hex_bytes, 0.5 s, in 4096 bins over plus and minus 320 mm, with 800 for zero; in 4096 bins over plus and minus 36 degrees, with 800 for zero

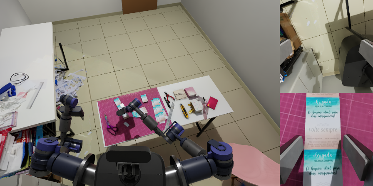R -154 1344 706, -25 87 43, 86 0 51, 51. L -516 1256 582, -2 100 -1, 100 2 -1, 90. Camera 1381, 0 83 55, 100 0 0

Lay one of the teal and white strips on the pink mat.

7EF80883A8048097FD6F3800800800800800800015
